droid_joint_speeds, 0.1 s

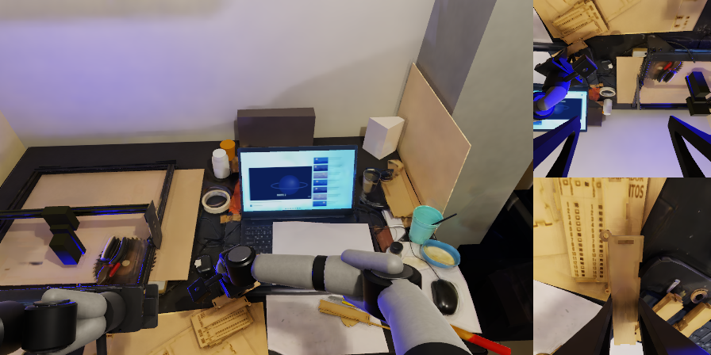R joints -57 6 -79 -84 -19 42 -69, 426 86 80, 1 0 -100, 88 47 1, 24. L joints 50 77 110 -142 18 -67 -89, 279 253 332, 54 1 -84, -2 100 0, 89. Camera -14 6 926, 71 -1 -70, -3 -100 -2

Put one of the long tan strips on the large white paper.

[0.00, 0.00, 0.00, 0.00, 0.00, 0.00, 0.00, 1.00, 0.00, 0.00, 0.00, 0.00, 0.00, 0.00, 0.00, 0.01]
